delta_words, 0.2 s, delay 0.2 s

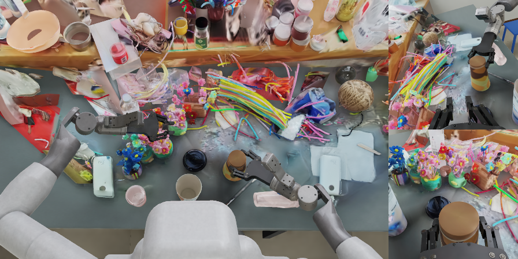R 147 1184 347, -77 30 56, 59 0 81, 63. L -74 1056 415, 95 30 7, 2 17 -98, 22. Camera 1315, 0 93 36, 100 0 0

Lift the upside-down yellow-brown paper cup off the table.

R up 19 tipaway 0 close 3 L tipaway 0 close 1
